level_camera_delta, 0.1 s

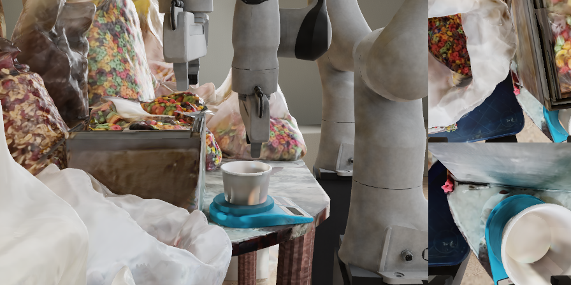R 76 212 984, 0 99 12, -4 -12 99, 66. L -43 75 852, 2 100 1, 13 -1 99, 78. Camera 386, 0 21 98, 100 0 0

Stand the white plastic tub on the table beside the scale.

R494529506500500500501
